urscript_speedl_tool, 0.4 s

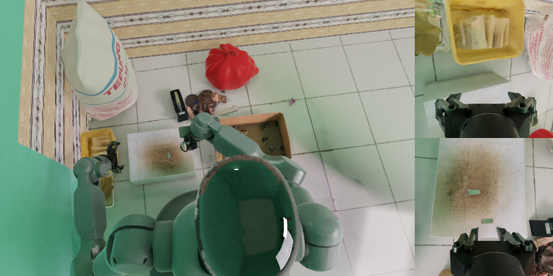R -76 1358 409, -27 96 4, -19 -9 98, 38. L -365 1340 355, 15 89 43, -13 -42 90, 97. Camera 1509, 1 95 31, 100 -2 0

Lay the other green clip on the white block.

speedl(in_tool([-0.135, -0.037, -0.014, -0.11, -0.24, -0.01]), a=5) # right
rq_move(155) # right
speedl(in_tool([0.000, 0.000, 0.000, 0.00, 0.00, 0.00]), a=5) # left
rq_move(0) # left
